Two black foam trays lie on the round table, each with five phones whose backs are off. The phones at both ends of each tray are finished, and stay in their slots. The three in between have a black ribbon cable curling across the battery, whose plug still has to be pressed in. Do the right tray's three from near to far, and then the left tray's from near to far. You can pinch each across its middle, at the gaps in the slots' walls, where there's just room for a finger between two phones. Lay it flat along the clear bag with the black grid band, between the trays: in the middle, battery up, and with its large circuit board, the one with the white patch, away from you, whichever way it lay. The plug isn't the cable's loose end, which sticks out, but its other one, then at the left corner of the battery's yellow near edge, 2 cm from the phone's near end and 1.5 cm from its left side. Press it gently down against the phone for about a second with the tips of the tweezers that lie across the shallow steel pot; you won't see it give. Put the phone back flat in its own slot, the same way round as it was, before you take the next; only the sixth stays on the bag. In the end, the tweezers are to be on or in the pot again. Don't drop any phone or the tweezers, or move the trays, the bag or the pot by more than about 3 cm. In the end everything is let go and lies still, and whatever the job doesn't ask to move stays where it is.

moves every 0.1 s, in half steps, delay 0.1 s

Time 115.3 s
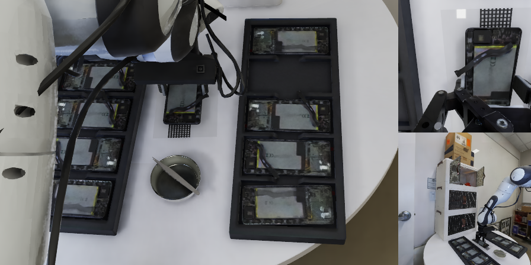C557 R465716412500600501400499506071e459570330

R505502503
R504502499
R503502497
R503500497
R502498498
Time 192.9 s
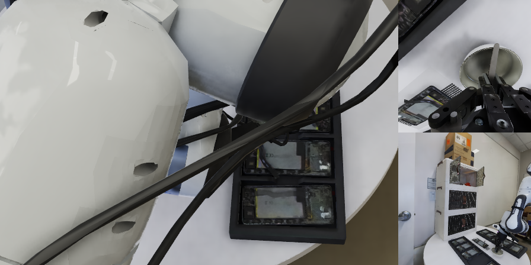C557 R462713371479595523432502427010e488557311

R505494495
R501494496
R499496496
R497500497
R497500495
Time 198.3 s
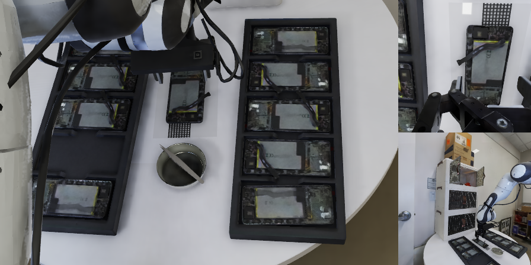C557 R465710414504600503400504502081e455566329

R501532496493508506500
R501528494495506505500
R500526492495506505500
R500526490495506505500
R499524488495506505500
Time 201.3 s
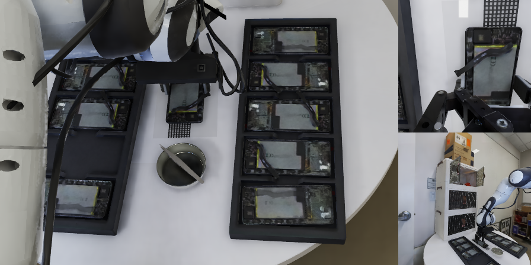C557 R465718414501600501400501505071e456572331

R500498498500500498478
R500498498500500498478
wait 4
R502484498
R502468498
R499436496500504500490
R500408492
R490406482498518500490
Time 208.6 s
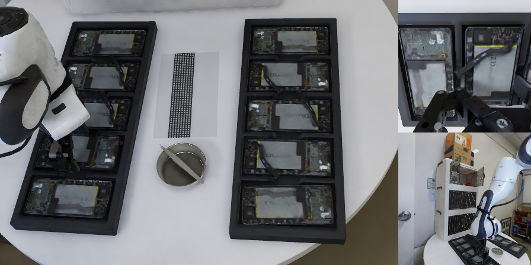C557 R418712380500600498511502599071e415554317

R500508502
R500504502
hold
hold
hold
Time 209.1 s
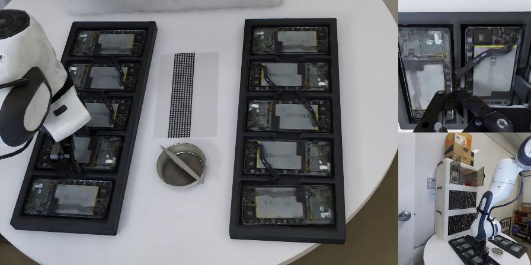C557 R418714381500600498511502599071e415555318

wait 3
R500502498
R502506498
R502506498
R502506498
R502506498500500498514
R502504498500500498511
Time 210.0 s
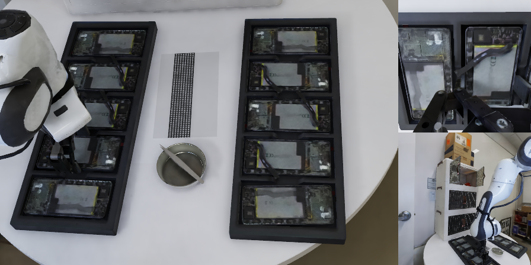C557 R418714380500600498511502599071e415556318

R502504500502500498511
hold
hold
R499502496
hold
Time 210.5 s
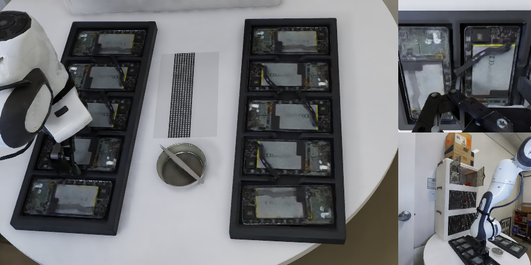C557 R418714381500600498511502599082e415556318

hold
hold
hold
hold
R504488499
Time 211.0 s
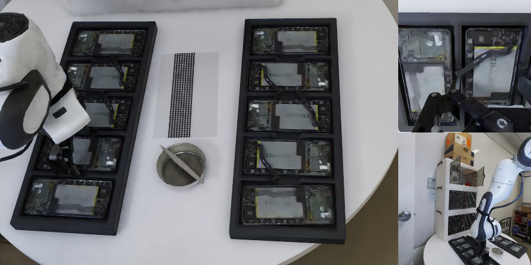C557 R418715380501600498510501599082e415556318

R504476499
R504460501
R501446504498498500500
R500448520497490503500
R501456533495482503500
R506468554495472503500
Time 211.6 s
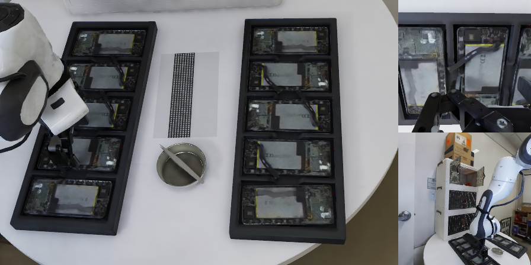C557 R418710384502600500509499600082e414554317

R508480566494468501500
R509488568494468501500
R511498549494476501500
R512504543494478501500
R510508537494480501500
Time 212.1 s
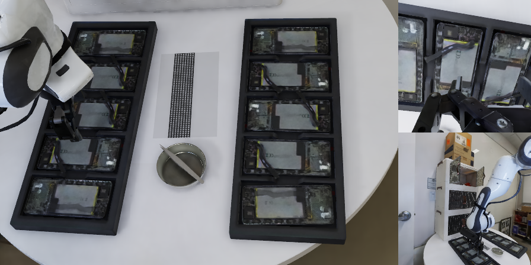C557 R418706394501600501494499600082e416555318

R508508537494480501500
R508506535494482501500
R508504527494486501500
R507504523492488502500
R506504519492488502500
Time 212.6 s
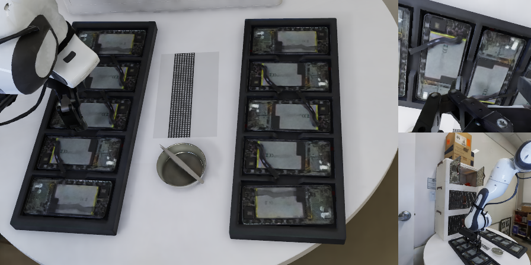C557 R419707400501600501486499599082e417557320

R508504517494488501500
R509504512494464499500
R508504507494440499500
R507502503494406499500
R504502501494382501500
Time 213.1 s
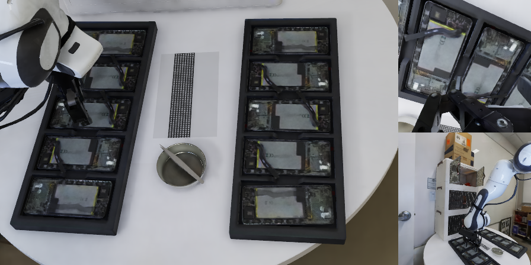C557 R419707402503600501468500595082e419559321

R507498503494364501500
R507494505495358503500
R505490505497354503500
R505488505497352503500
R503486503498352502500
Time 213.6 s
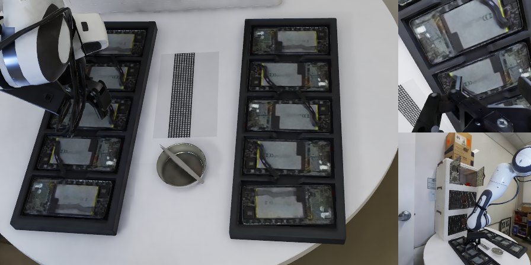C557 R419709401503600500408502539082e428559324

R504486501498352502500
R504484501498352500500
R506484501498352500500
R508486500498352498500
R509486502496350499500
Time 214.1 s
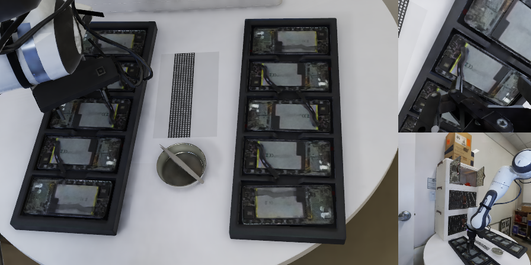C557 R418709401501600503414502450082e438559326

R509488502496364499500
R510490506498376498500
R510500508498404498500
R510508508498426498500
R508508508498454498500
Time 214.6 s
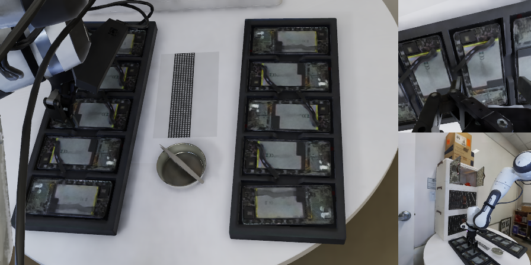C557 R419708400499600502473502404082e445559327

R508506508498474498500
R508500508498486498500
R508496508500490498500
R510494510500492498500
R510494510500494498500
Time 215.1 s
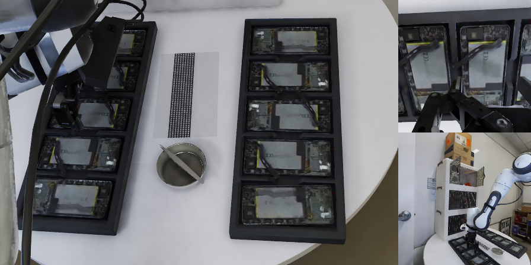C557 R419709400499600502486502401082e447561327

R510494508
R507496505
hold
hold
R496502499
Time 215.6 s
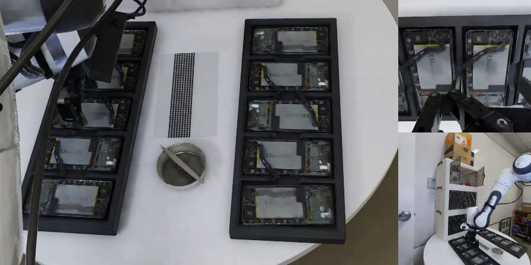C557 R420708401499600502488502401082e448561327

R496502499
hold
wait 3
R500508502
R498516502
R499522504
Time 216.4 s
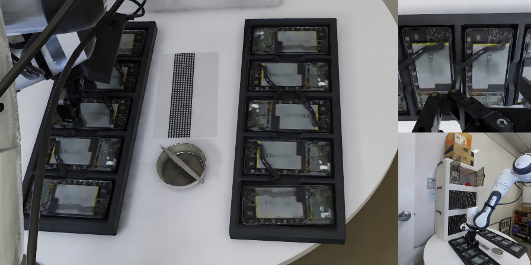C557 R420709401499600502488502401082e448561328

R499522504500498500500
R499522504
R499522504
R500522502
R500520502
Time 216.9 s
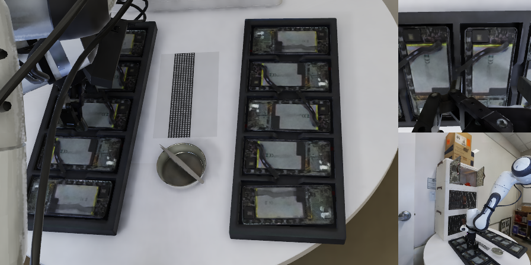C557 R420712400499600501488500401082e448564329

R501514504
R501508506
R501504506
R501502506
R501502506
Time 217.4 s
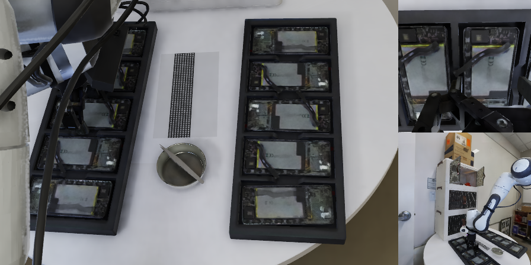C557 R420714400499600500488500401082e448565329

R501502506
R501502504
hold
hold
hold
hold
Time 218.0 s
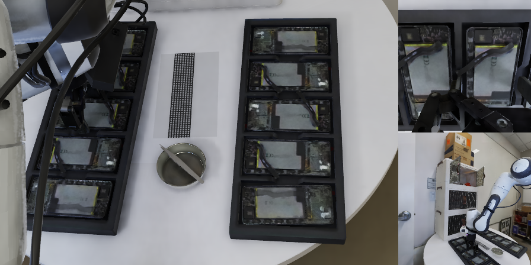C557 R420714401499600502489502401082e447565329

hold
R500500498500500500467
R500500498500500500467
R500500498500500500469
R500500498500500500478
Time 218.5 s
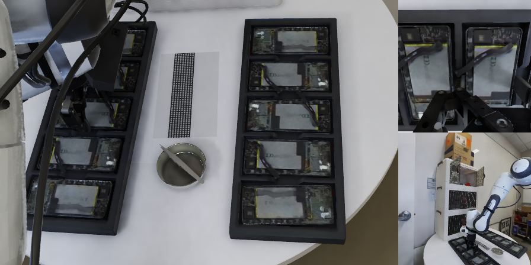C557 R420715401499600502489502401071e447565329

R500500498500500500478
R500500498500500500478
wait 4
R500486498
R500472498
R502446498500502500490
R504418499500504500490
R514414499498514500490
R525420494496524501490
R541440493494540501490
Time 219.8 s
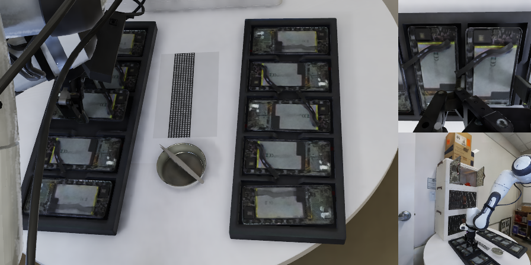C557 R420709403500600504488504401071e448562328

R551460491494550501490
R558474493494556501490
R562480494494558501490
R561482497494560501490
R560480501496560501490
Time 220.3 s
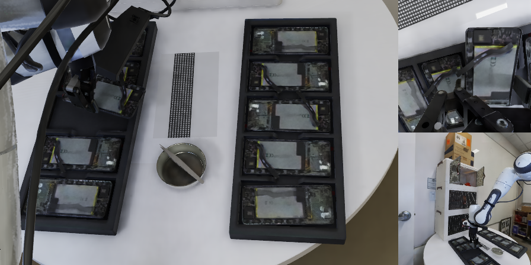C557 R429705405500600503460503408071e450558326

R556478504496560501490
R555478508497560503490
R554478511498560502490
R556480514498560502490
R556482514498560502490
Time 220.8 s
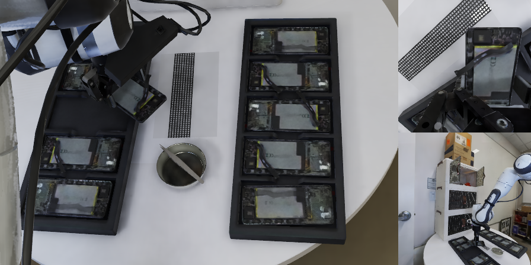C557 R440705406502600502431503427071e451558326

R555482516498560502490
R553484517498560502490
R553484517499560504490
R553486517497560505490
R553488517497560505490
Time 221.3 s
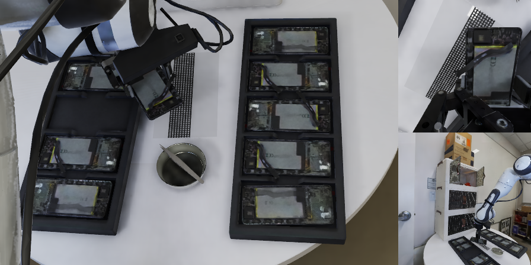C557 R451704408503600503411504455071e453558326

R553490517497560505490
R553494517497560505490
R549506516495556505490
R544516515495552505490
R531534511495542505490
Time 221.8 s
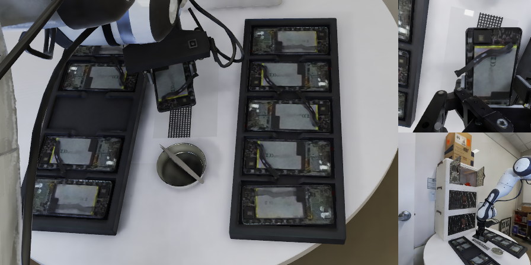C557 R462703411503600503401504487071e454559326

R521546510495532505490
R512546510495524505490
R504542509495516505490
R501536512497512505490
R499530513497510505490
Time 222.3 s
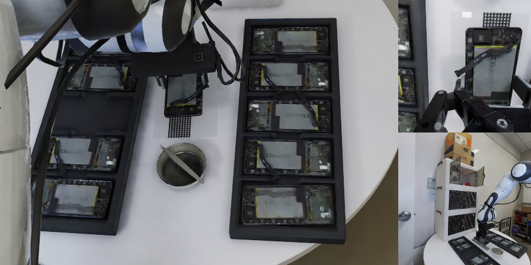C557 R466710411504600501400504501071e455564328

R499522513499508504490
R498520511499508504490
R498518511499508504490
R498520511499508504490
R498518511499508504490
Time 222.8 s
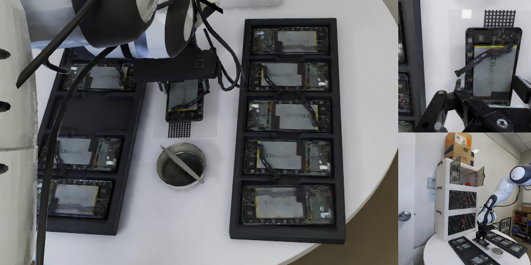C557 R466714412503600501400503502071e455568330

R498516511501506504490
R498510511501506504490
R498506511501506504490
R498502509499506504490
R498500509499506504490
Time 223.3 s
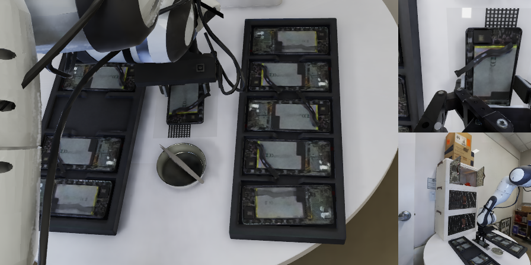C557 R466716412503600501400503503071e455570330

R500500508499506504490
R499502506499506504490
R498502502498504502490
hold
R497500497
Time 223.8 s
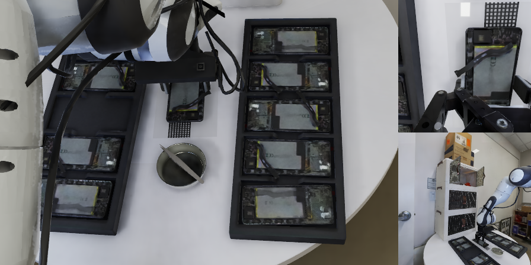C557 R466716413503600502400503505071e456571331

R497498497
R498498498
hold
hold
hold
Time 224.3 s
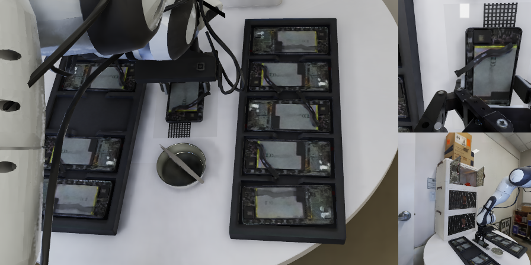C557 R466716413502600501400502505071e456571331

hold
R500504500
R500508502
R500510500
R500510500
R500508500
R500506502
R500504502500500500514
R501504504500500500511
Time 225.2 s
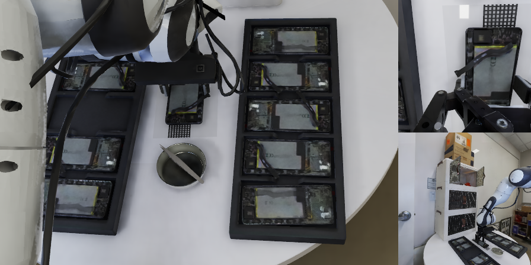C557 R465717413502600500400502505071e456571331

R501504504500500500511
R500504502
R500504500
R500504498
R500504498
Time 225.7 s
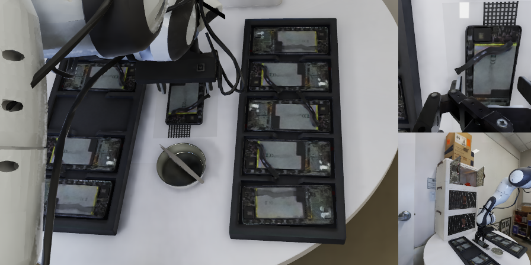C557 R465717413502600500400502505082e456572331

hold
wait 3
R500484500
R500472500
R501438496500498500500
R499406488502496500500
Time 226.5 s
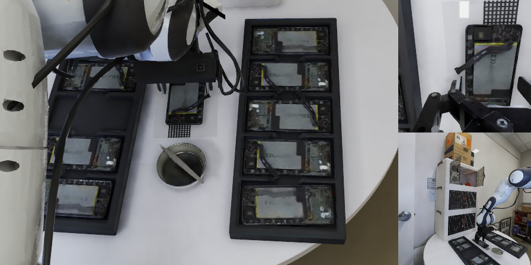C557 R465717414502600501400502505082e456571331

R497392468504486501473
R496390444506476501473
R495416413508462500475
R495440395512454499485
R495464384516448500495
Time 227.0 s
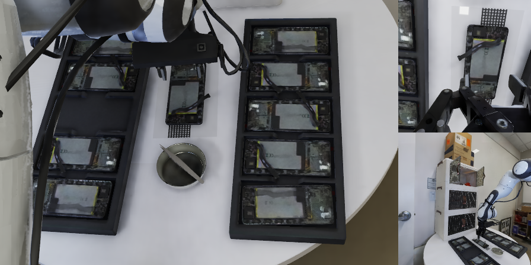C557 R465703412500600504400501496058e458560326

R492476381518446500500
R492480381519444502500
R492478383519444502500
R491476387519442504500
R492474389521442503500
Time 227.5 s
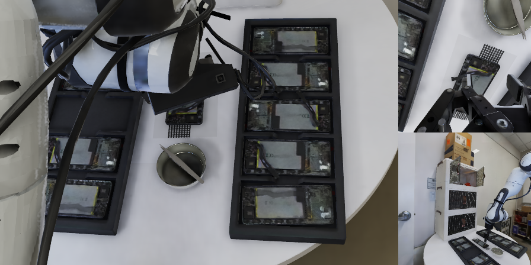C557 R464703395495599513406500465055e466551319

R491472393520444506500
R490474400518450506500
R492474418515460503500
R493480432515466501500
R489486443513470501500
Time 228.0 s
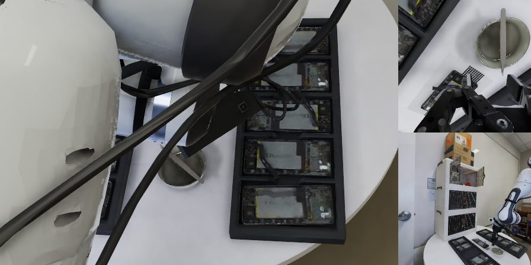C557 R464702380484597519420499441055e480548310

R487490450511472502500
R488492457510476500500
R490496465508480500500
R490502472508484500500
R486506474508486500500
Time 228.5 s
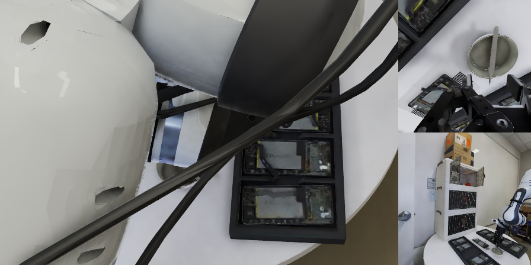C557 R464702374480596520428499431055e486548306

R487506478508486500500
R487506480508490500500
R490504484506492501500
R491500488506494499500
R493498489506494499500
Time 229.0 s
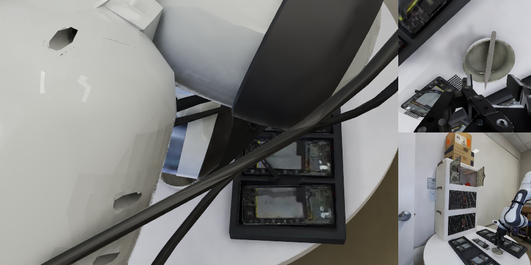C557 R463705372478596520430499429055e488550306

R492494492506494499500
R494494491506494499500
R494494491506494499500
R494494491506494499500
R494494491506496499500
R496496491
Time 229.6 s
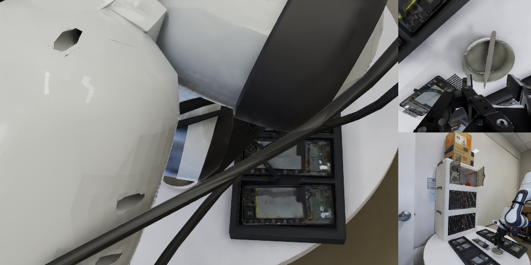C557 R463705371478595521431500427055e488550306

R498496492
R501498496
R504498499
R504496501
R504496501
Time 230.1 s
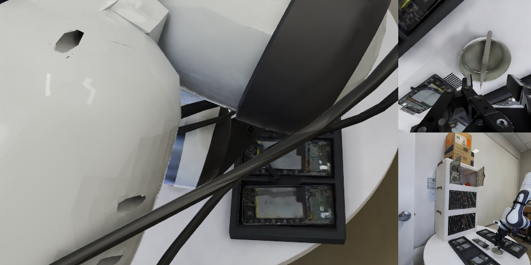C557 R462704370478595523432502427055e489550306

R504498499
R504498499
R504498499
hold
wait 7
R500514502498502498471
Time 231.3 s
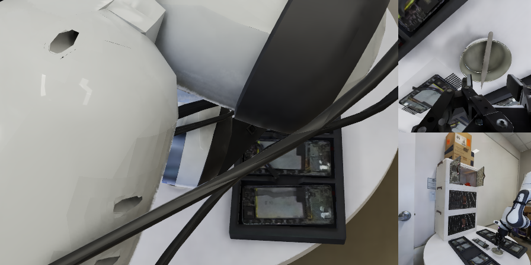C557 R462704370478595523432502427055e488550305

R502526502498506498471
R503534505500508500473
R500534510500510502483
R499534515502508502492
R497536515503508503500
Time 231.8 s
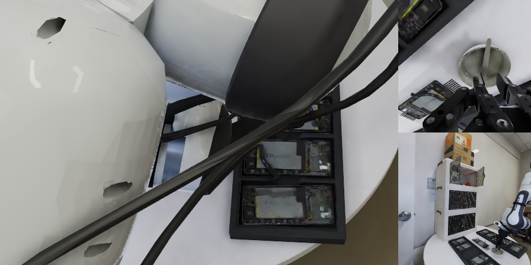C557 R463706369480596521431502427026e487551307

R498538517503506503500
R496538517503506503500
R496540517503506503500
R496536517503504503500
R496530517
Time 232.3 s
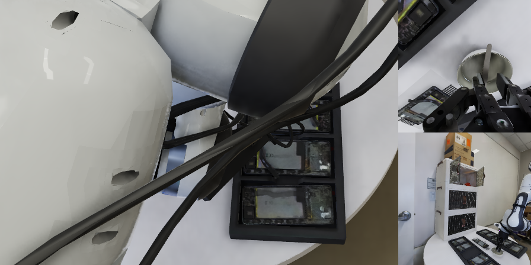C557 R463710368480596521431502428026e487553309

R498524517
R498520517
R498518517
R497518515
R498514511
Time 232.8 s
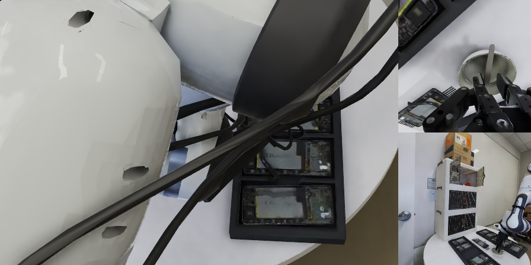C557 R463712369480595522430502429026e488555310

R499510506
R498502502
hold
R500494498
R502494498
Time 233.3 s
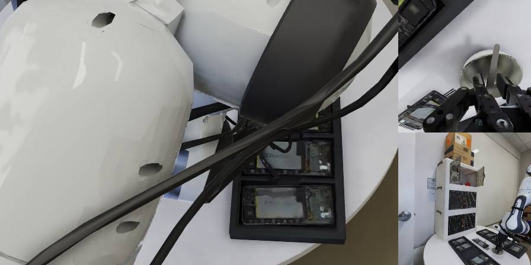C557 R463714371479595523429501430026e489558311

R502494498
R502494498
R502494498
R502494498
R502494498
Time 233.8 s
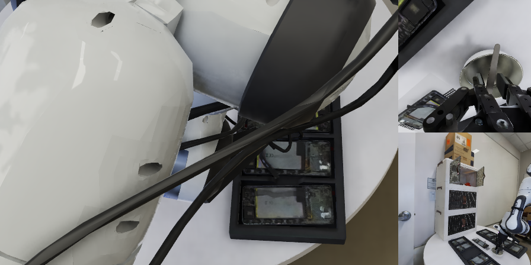C557 R463714371479595523429502429026e489558311

R502494498
R499496496
R499498494
R496498493
R496500493
R497500495
hold
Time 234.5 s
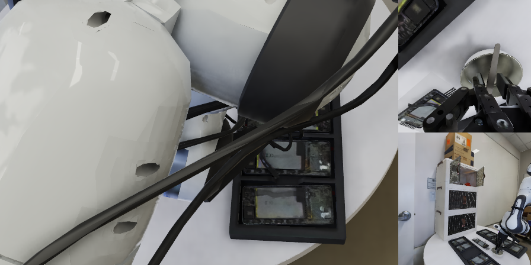C557 R463713371479595523429502429026e489557311

hold
hold
hold
R500500500500500500474
R500500500500500500474
R500500500500500500476
